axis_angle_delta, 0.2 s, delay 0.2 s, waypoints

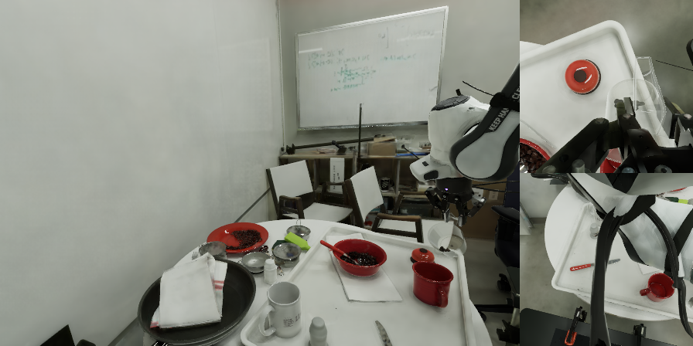R 322 -257 202, -12 -32 -94, -93 37 -1, 26. Camera 392 564 534, 56 -79 -25, -83 -56 -7

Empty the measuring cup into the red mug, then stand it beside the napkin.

position: 0.1 0.6 0.4; rotation: -0.92 0.39 0.01 4.2; gripper: 0.0
